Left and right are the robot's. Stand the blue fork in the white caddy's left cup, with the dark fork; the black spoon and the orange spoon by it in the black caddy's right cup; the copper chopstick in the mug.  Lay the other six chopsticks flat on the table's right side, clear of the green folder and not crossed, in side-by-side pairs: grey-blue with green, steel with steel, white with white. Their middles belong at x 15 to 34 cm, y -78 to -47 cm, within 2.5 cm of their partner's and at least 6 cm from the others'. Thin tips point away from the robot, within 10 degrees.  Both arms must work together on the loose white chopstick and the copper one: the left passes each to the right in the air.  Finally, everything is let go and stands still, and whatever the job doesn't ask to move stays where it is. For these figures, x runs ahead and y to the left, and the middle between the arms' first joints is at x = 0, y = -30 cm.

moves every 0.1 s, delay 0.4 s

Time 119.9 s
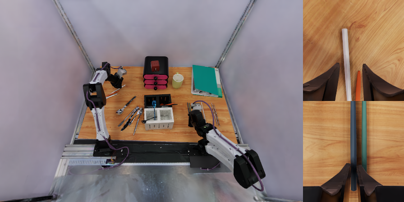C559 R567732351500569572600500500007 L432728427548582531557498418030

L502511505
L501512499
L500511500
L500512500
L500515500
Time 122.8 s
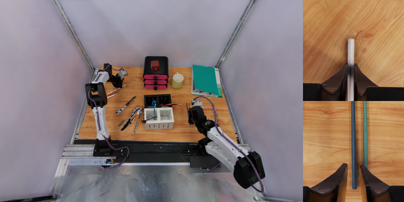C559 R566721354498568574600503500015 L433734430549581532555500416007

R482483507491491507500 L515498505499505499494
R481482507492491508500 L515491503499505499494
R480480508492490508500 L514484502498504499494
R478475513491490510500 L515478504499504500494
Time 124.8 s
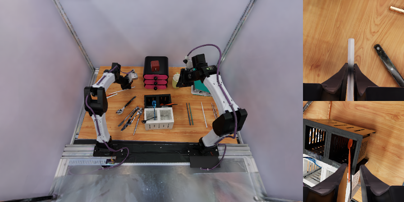C559 R539674385451575544587543524017 L458715412561575525526511404007

R486497490492490512500 L527453477519513494494
R488498491493491511500 L523455481517511494494
R488497490493491511507 L526452480518512494494
R488495491493490512507 L526453479518512493494
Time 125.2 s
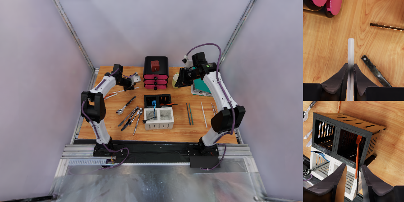C559 R537673384443574537582551525018 L466707405566570527515522404007

R486494491493490513505 L527454474519513493494
R488496491493491511500 L522458479517511494494
R488496490493491512500 L524455478517511493494
R487495490493490512500 L525455478518512493494
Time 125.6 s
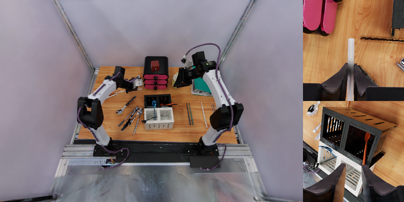C559 R535672383437571530577557527022 L473700397571566526506532405007

R487494490492490513500 L528456472518513493494
R488495490493491512500 L522459478516511494494
R488494489492491512507 L524457477516511493494
R488493489492491513507 L523457476517511493494
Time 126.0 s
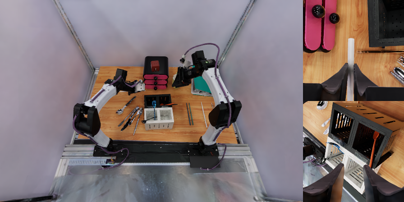C559 R533671383431569524572563528025 L479694390575561525498540409007

R487492490492490514506 L525458471517512493494
R489494490492492513500 L521460476516510494494
R489493489492492513500 L523459477517511493494
R489492489491491514500 L523461478517510493494
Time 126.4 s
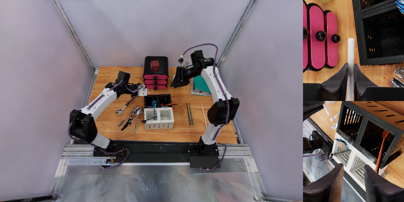C559 R530670382425564515565570529029 L487687381580556522489551414007

R488490490491490515500 L526462475517511494494
R490492490492492513500 L521464480515509494494
R489493489491492513507 L525467485517508494494
R488491488492492514507 L530470489518508493494
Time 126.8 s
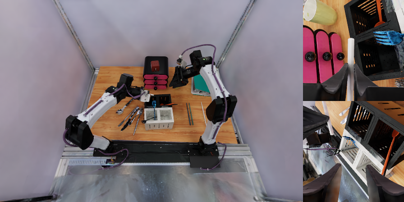C559 R527670381420559508559576529032 L495681372584551518481559422007

R486490489491492515505 L537472490519509493494
R487493489492493513500 L530475493516507494494
R482495489493494511500 L531479497516506494494
R479497489494495510500 L532482501516506494494
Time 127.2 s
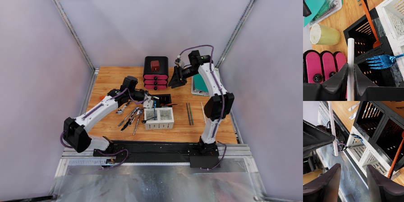C559 R525669380416554500552581529036 L503677364588547512474566430007

R476498489495495510500 L535482501516506494494
R476501489494495509500 L533481501515506494494
R475502489494496508500 L525477504513504493494
R476500490495497507500 L518471507513502492494
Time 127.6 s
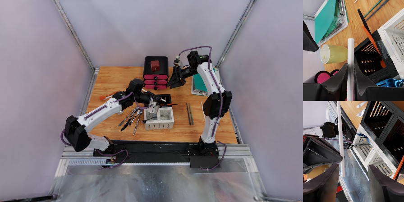C559 R524669380413549496546584528038 L513675359590543507469574441007

R477501490496498507500 L514468509512500492494
R479498489497498507500 L513467508511500492494
R483496489498498507500 L512469508510500493494
R486491489499498506500 L511471507509500493494
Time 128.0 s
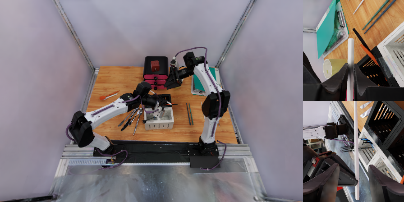C559 R518671380412547493544586527038 L522678356590543501463577448007

R486490488499498506500 L508471508508499494494
R486492487499497506500 L507472508508499494494
R486494486498497505500 L506471508507498494494
R489494487498497505500 L505472508507498494494
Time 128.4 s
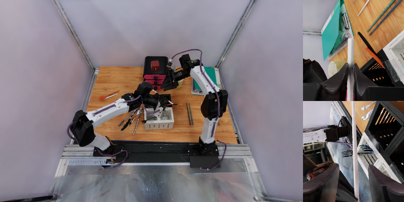C559 R514674380412546492543587525038 L524677357591542501464580451007

R492493488498498505500 L505472508507498494494
R495493488498498504500 L505473508507498494494
R496492487498497504500 L504475507506499494494
R496491487499497504500 L502483504504499496494
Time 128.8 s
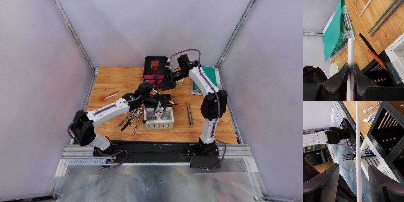C559 R511674380411545492542587526038 L525677357591542501464580452007

R496491487499497504500 L500491502502500498494
R496491487498497504500 L499496500
R497492490498498504500 L499497500
R498496494499498503500 L499498499
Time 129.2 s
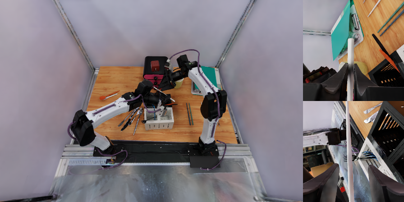C559 R510675380411544493542587525038 L526672358592538504468584456007

R500500498 L499498498
L499499499
L499499498
R500502501 L499499499
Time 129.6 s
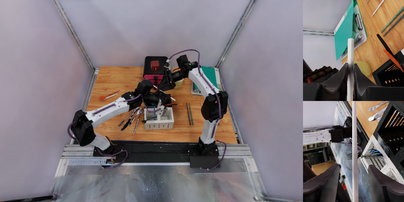C559 R509672377410543491539588526038 L526671359593537505469585457007

R500502501 L499499498
R500502501 L499499498
R500502502 L500499498
R500502501
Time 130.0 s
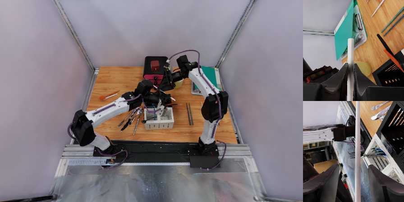C559 R509672376409541490537589525038 L526671359593537505469585457007

R500502501
R500502501
R500502501
R500502501
R500502501
R500502501
R500502501
R500502501
R500502501
R501503502
R501504502
R501504502
R501504502
R501503501499501499461
R501503501499501499461
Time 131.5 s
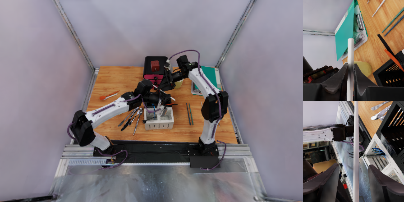C559 R509672376409541490537589526038 L526670359593537505469585457007

R501503501499501499475
R501503501499501500494
R501502501499501500494
R501502501499501500494
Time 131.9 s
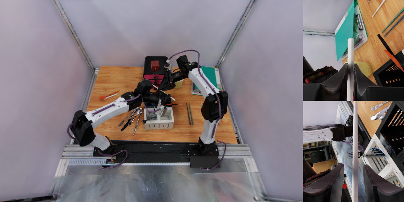C559 R509672376409541490537589526016 L526670359593536505469585457007

R501502501
R501502501
hold
hold
hold
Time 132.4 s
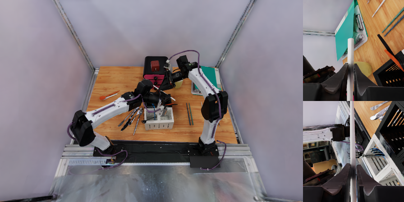C559 R509672376409541490537589526006 L526670359593537505469585457007

hold
L500499501500500500524
L500499501500500500524
L500499501500500500521
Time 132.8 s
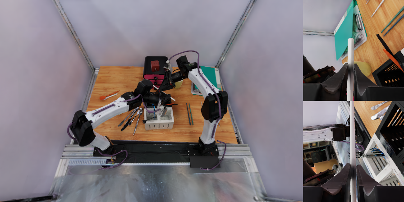C559 R509673376409540489537590525006 L526671359593537504468585457007

hold
R500498499
R500498499
R500498499
R500498499 L499500499
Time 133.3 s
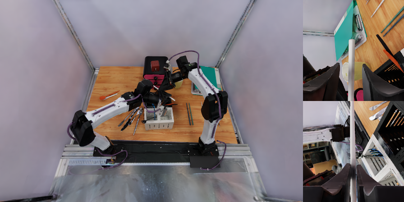C559 R509674377409541490538589525006 L526671358593537504468584457029

R500498499 L497500498
R501498499 L485494495499499500500
R503498498500500499494 L474489491
R517498497502503495494 L465488494494494500500
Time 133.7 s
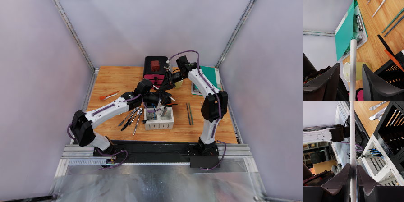C559 R509674377410541490538589525006 L526670358593537504469585457029

R531499496504506490494 L460495501489489500500
R545501495507508486494 L466512509484486502500
R553502493509510484494 L473526514479485503500
R550505491509509483494 L479531516479485504500
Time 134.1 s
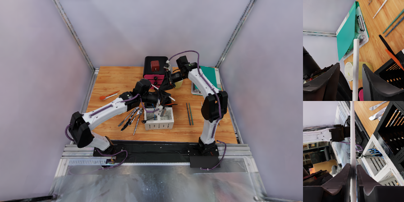C559 R509674376410542490538589525006 L524666357594535505470586458029

R547514491509508482494 L480530517479484503500
R545522493508508482494 L479526518479483503500
R544527494508508482494 L479524519480483502500
R545528496508509482494 L477522520481482502500
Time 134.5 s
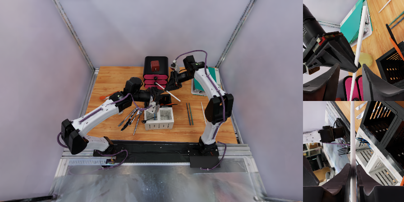C559 R518674377413550498548584525006 L515660358594531511478584451029

R545526499510509482494 L477522520481482502500
R543525501512508482494 L478522519481482502500
R544525503512508482494 L477521519481482502500
R545526504512508481494 L477521520481481501500
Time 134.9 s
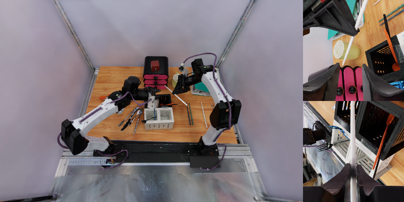C559 R533680373424564510564573524006 L511664362593533517486574434029

R545526505512508482494 L478520520482482501500
R546526505512509481494 L478519521482481501500
R546526505513509481494 L478519521481481501500
R545524505512509481494 L479518521481482501500
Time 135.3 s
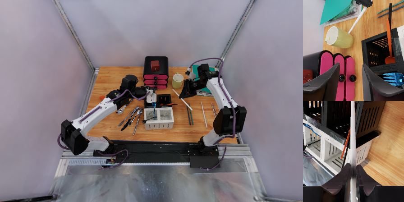C559 R545688371436574520576561522006 L506666366590535524496564423029

R547524506512509481494 L479517522481482501500
R548523507512509480494 L480518522482481501500
R547524507512509481494 L480519521482482501500
R548523507512509480494 L481522520482482501500
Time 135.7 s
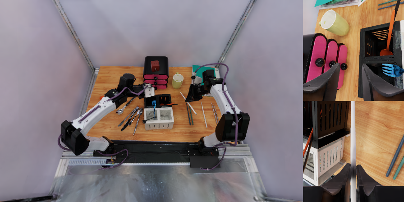C559 R556696369450581531587547518006 L501668370587538531508552415029

R548522507512509480494 L481524520481481501500
R548521508512509480494 L482525519482481501500
R548522508513509480494 L482527518481481501500
R548523508513509480494 L482528518481480501500
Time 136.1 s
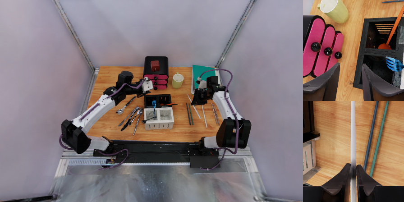C559 R568705368466585540594532513006 L496669375583541537520539410029

R544520509512508481494 L482526518482481501500
R537523512514506484494 L481529519481480501500
R530527514516505487494 L480531519479478500500
R523530513516503490494 L478533521478476500500
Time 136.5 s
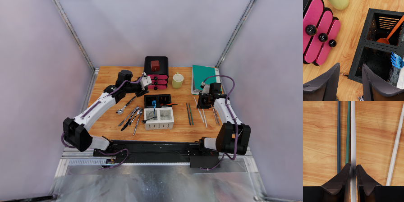C559 R580714367483586548598517506006 L493674378579546541533525409029

R517527515516502492494 L477535520476475500500
R514515520515501493494 L477535520476475500495
R512508521513501494494 L477534520476474500495
R511502518509501495494 L477534519476474500495
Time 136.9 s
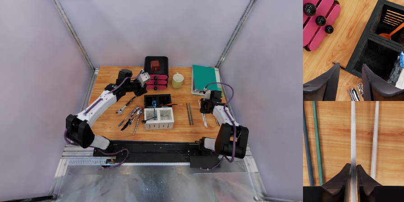C559 R587723365494584554600507501006 L490678381574551544545512411029

R511499515507501496494 L476535518476474500500
R510498510505501496494 L476535518476475500500
R509499507503502497494 L475535517476475500500
R507500504502501497494 L476535516476475500500
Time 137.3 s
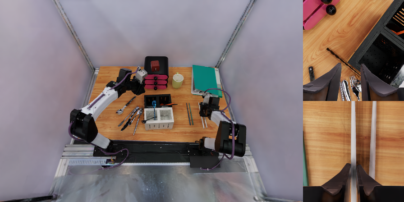C559 R589733366497579562600503501006 L484687387564561547563491423025

R507501503502501497494 L476535515476475500500
R507501503501501497494 L476536514475475500500
R506501502501501497494 L476536514475475501500
R505500502 L475536513475475501495
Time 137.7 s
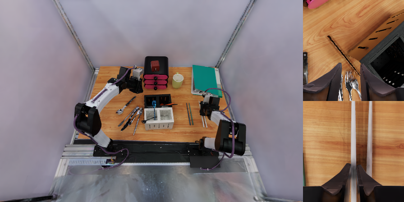C559 R589732368498576565600502501006 L480694391557568546576477439024

R503499502 L475536511475475501495
L481538509477477501500
L486539507479480501500
L499542503484485502500
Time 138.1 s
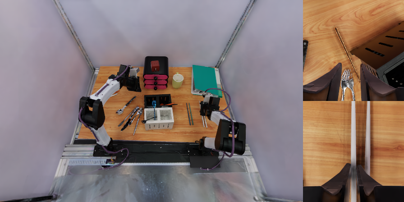C559 R590732369499576565600501501006 L476701396550576542585465461024

L507541500489490503500
L508534499493493503500
L510530500497495503500
L510530499498496503500
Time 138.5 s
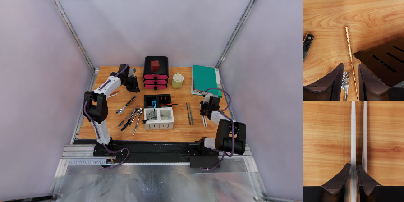C559 R591732369500575566600500500006 L472709400545582536589457486020

L506532499497496504500
L504533498497496504500
L501531498497497504500
L500528497497497504500
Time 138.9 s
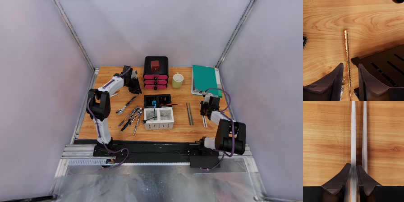C559 R591732369500575566600499500006 L476715401543584533590456495020

L499527498497497504500
L499527497497497504500
L500528496496497504500
L498527496496497504500
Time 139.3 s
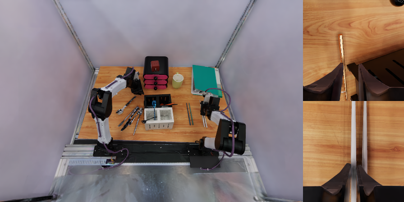C559 R591732369500575566600499500006 L479719401543584533590456495020

L496525496496498504500
L494523496497498505500
L494521496497498505500
L494521496497498504500
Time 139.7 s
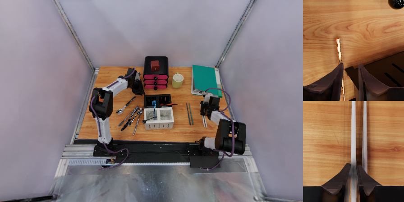C559 R591732369500575566600499500006 L481721402543584533589455496020

L493521495497498504500
L494519495497498504500
L495513496498498503500
L498505500
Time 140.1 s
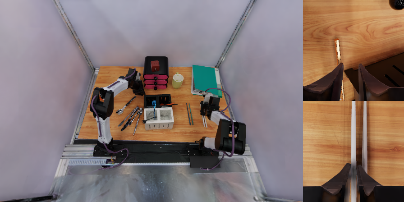C559 R591732369500575566600499500006 L482722402543584533590456496020

hold
L501498501
L501498500
L501498499
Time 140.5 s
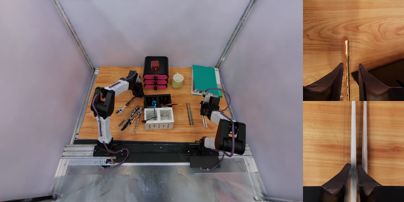C559 R591732369500575566600499500006 L480727400539586531591459499020

L500498499
hold
hold
hold
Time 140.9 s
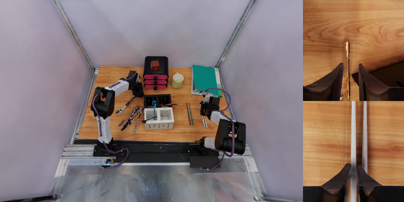C559 R591732369500575566600500500006 L480727401539586532591459499020

hold
L500498500
L500498500
L501498500
L501498500
L501498500
L500498500
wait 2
L497500499500499500500
L494501498500497500500
L496506498500497500500
L501508500
L504506504502498499500
L505506507503498499500
L504509505
L503512503
L503514503
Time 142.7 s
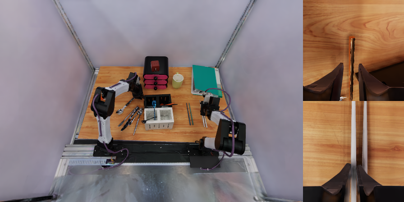C559 R591732369500575566600500500006 L479730398538587530592460501020

L503516503
L502515503
L500515502
L499515500
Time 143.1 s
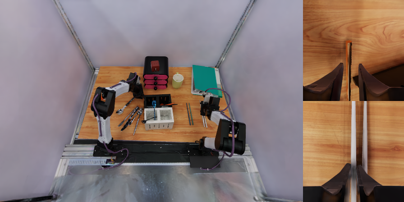C559 R591732369500575566600500500006 L481730399539586533591458501020

L498514501
L498514500
L498513500
L498512500
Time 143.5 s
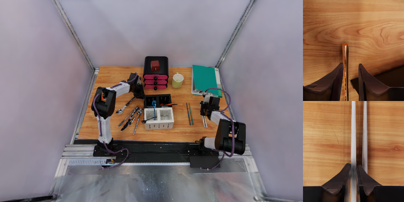C559 R591732369500575566600500500006 L482731400540585534590457500020

L498508500
L499502501
hold
hold
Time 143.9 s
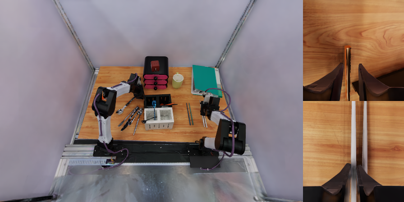C559 R591732369500575566600500500006 L481733400539586533591458501020

hold
L500503500
L501505500
L501506500500500500492
L501507499500501500492
L501507498499501500482
L500506497499501501487
L500505496498501501493
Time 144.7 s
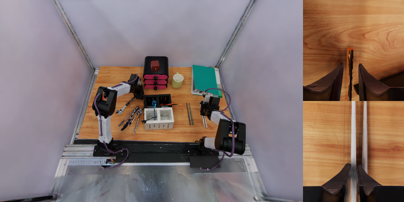C559 R591732369500575566600500500006 L481734400539586534591458502019

L500506496498501501493
L500506495498501501493
L499505496
L499505496
